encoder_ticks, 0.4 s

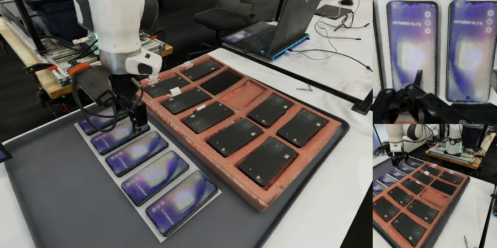R joints -37 23 6 -132 -19 157 -97, 465 -272 58, 1 -12 -99, -100 9 -2, 86. Camera 858 -480 466, -47 54 -69, 74 67 2
1632,2309,2120,551,1826,3838,950,86

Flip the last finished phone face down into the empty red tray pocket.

1895,2443,1958,778,1597,3722,1257,86
